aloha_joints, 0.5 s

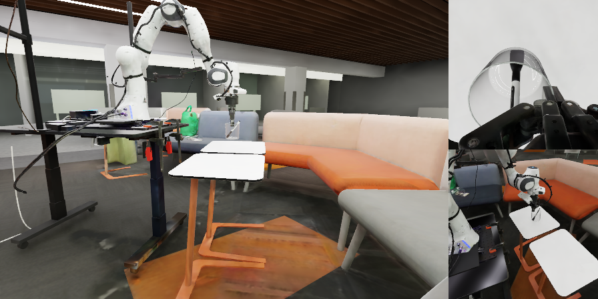R joints 12 31 4 -127 -4 159 4, 524 156 135, 1 1 -100, -24 97 1, 4. Camera 859 -1233 256, -26 95 -19, 96 27 0
[0.214, 0.538, 0.063, -2.215, -0.075, 2.777, 0.066, 0.04]

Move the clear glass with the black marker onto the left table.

[0.277, 0.682, 0.035, -2.121, -0.106, 2.817, 0.131, 0.00]
